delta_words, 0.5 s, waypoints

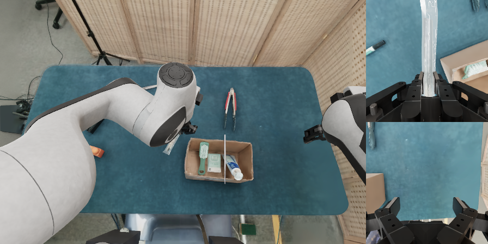R 429 589 173, 0 100 -1, 100 0 -7, 85. L -17 653 234, -1 100 1, 90 1 -43, 15. Camera 852, 0 93 37, 100 0 0

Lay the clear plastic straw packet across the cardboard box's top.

R right 0 close 1 L right 68 up 24 near 63 ccw 16 tipright 1
